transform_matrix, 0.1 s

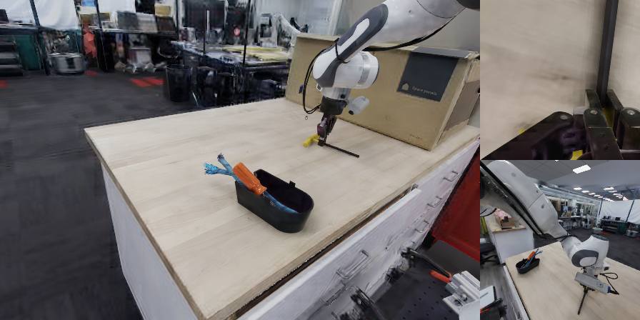R 616 -232 13, 1 0 -100, -29 96 0, 11. Camera 104 560 393, 68 -55 -48, -59 -80 8
matrix: -0.957 -0.291 0.011 0.616 -0.291 0.957 -0.001 -0.232 -0.010 -0.004 -1.000 0.013; gripper: 0.011

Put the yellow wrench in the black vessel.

matrix: -0.957 -0.291 0.007 0.616 -0.291 0.957 -0.003 -0.232 -0.006 -0.005 -1.000 0.013; gripper: 0.002
